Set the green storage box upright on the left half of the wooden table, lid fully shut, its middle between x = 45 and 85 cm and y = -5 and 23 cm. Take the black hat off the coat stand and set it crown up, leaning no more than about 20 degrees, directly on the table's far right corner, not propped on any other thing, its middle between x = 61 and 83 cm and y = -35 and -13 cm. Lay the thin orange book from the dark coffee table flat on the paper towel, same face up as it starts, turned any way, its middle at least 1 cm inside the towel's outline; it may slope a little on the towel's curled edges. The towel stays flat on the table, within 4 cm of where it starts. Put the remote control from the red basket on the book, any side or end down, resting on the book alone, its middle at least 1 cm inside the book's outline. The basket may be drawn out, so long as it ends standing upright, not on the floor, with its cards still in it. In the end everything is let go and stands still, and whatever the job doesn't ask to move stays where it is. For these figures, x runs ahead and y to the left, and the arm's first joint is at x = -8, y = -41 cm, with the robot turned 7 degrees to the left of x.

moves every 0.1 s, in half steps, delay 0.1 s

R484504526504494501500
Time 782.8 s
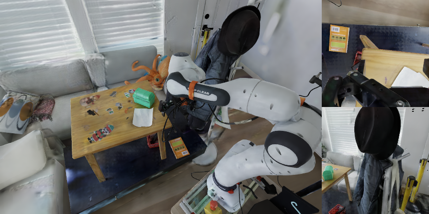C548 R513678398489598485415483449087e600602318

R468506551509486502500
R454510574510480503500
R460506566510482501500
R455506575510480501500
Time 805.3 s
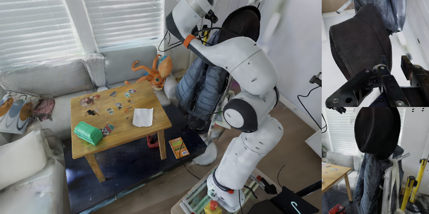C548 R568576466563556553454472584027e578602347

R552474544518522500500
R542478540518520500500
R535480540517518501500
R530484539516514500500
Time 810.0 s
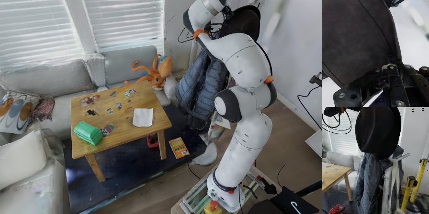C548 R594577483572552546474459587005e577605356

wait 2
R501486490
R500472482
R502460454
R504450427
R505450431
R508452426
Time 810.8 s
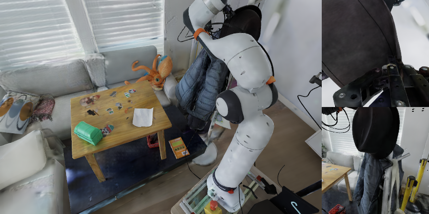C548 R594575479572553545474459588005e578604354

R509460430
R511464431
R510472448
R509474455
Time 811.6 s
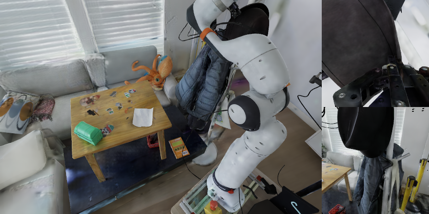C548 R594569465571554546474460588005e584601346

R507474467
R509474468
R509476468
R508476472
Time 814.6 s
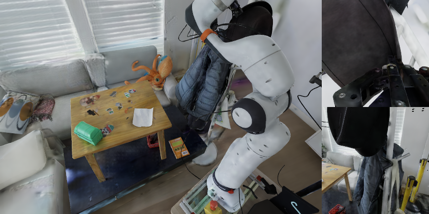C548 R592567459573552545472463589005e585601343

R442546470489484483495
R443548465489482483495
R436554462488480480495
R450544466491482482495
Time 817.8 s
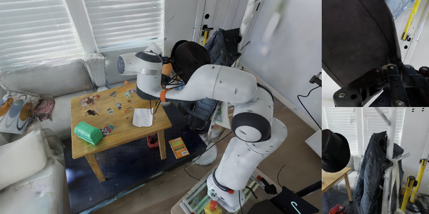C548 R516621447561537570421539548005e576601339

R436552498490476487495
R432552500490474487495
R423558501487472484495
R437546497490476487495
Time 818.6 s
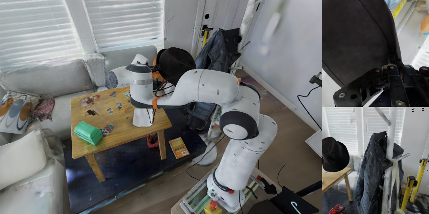C548 R497637451551538577421555526005e567604342

R432546497490476487495
R428546499492474485495
R418548501490472484495
R430538499493478486495
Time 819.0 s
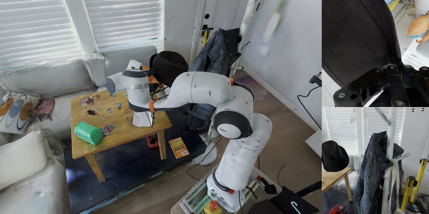C548 R489645452546539580423563513005e563605344

R428538499492478485495
R422540500492476485495
R413546500490472484495
R429536498493476486495
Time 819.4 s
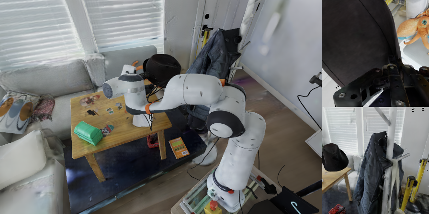C548 R479653453541541582427569502005e558607346

R428540499492476485495
R425542499492476485495
R415548499491474482495
R429538498493478486495
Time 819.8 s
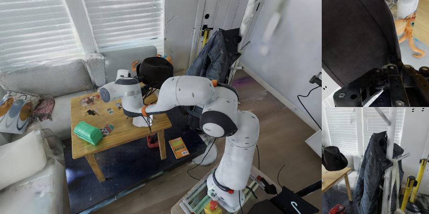C548 R470660454536543583434574490005e553610348

R426540498492478485495
R422542500492476485495
R415548499490472484495
R427538496492478488495
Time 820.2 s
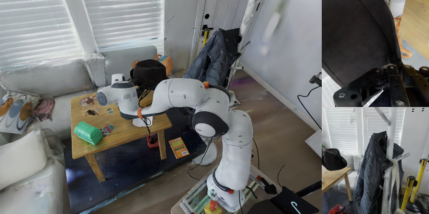C548 R461668455531545584442579480005e547614351

R426542498492478485495
R422544497490476484495
R413552498489474483495
R426542498491478489495
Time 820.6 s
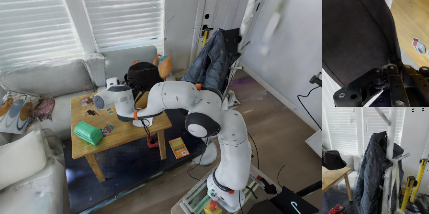C548 R452676456527547584452582470005e542618353

R426546498491478489495
R423548498489478488495
R418554499486476486495
R430544496488480490495
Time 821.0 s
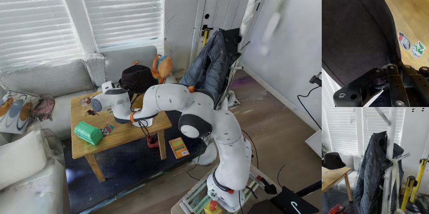C548 R443684457522549584462584461005e536624356

R434556494489482491495
R440566494491484492495
R448558490491486495495
R459566489493490499495
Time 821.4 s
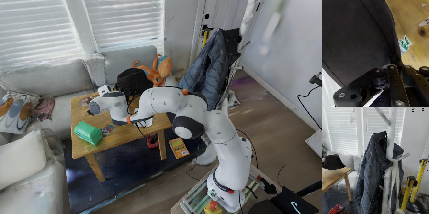C548 R436693458520551584471585455005e532630359

R471570488496492502495
R478556486497494503495
R482540487499496504495
R482516487501498508495
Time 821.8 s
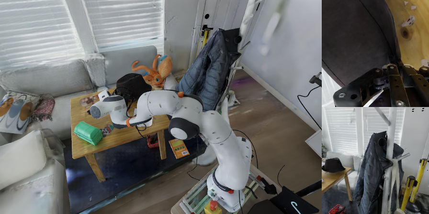C548 R434704458519553583475584452005e528634360

R482500487502498510495
R480500483502498510514
R480502480502498510508
R478504476502498510517
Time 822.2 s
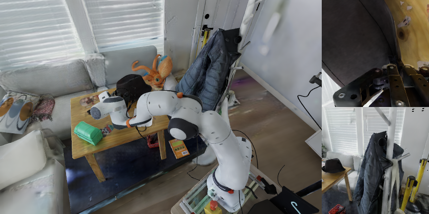C548 R434705458519553582476584451010e528635361

R478506474502498510508
R476506472502498510518
R476506469504498508510
R471500460504498508512
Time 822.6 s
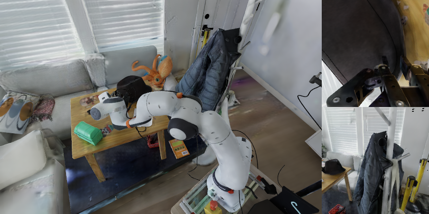C548 R433706458519554582476584451029e528636361

R466496450504500508500
R461460444504500508500
R462426439504500508500
R466386440502502507500
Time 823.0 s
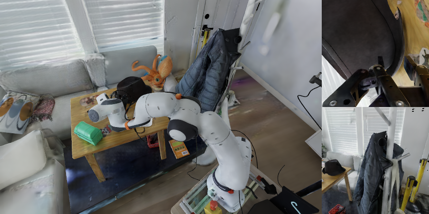C548 R430705454517553583475584451037e527636359

R475358443
R486386452
R494428461
R499472467
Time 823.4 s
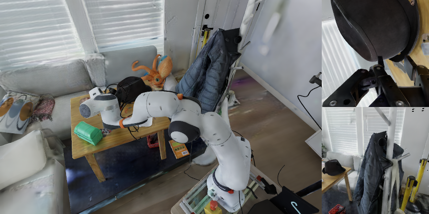C548 R426688450517553583473584453037e527634357

R500496472
R501502474
R501502474
R501500480
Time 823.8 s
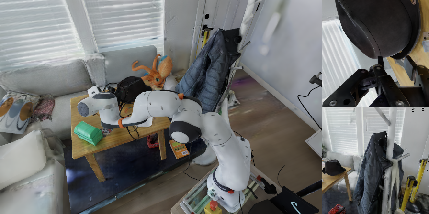C548 R426686448517553583473583452037e528633356

R505498488
R507496495
R507494501
R507494504
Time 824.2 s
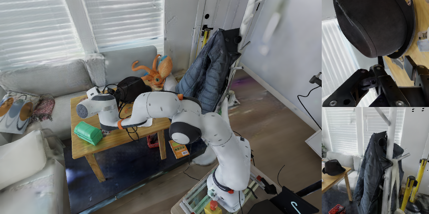C548 R425686446517554583474583451037e527633355

R506496502
hold
hold
R497502500
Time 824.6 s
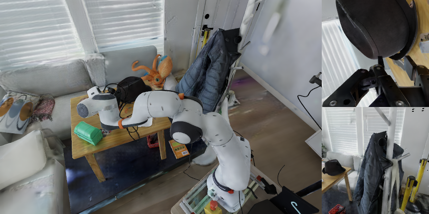C548 R426685446517553583474583452037e528632355

R496502502
R496502502
R496502502
R496502502
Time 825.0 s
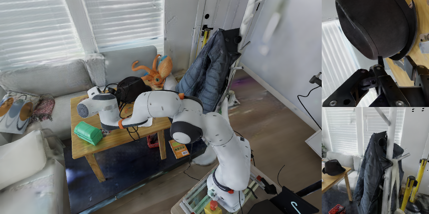C548 R427686446517553583473583452037e528632355

R496502502
R496502502
R496502502
R496500502
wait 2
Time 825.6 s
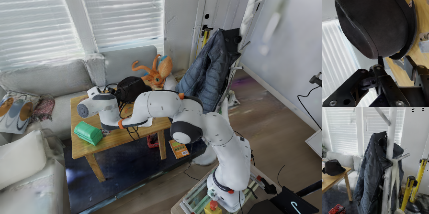C548 R426686446517554583473583452037e529631354

R524498487500502503495
R550494472499504504495
R574488458499506507500
R573484460498504506500
R582480452498504506495
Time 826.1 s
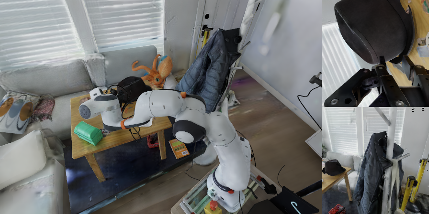C548 R431686444517554582470583452031e532627353

R589482447496504507495
R599486442496504507500
R584488450496504507500
R585488449496504507494
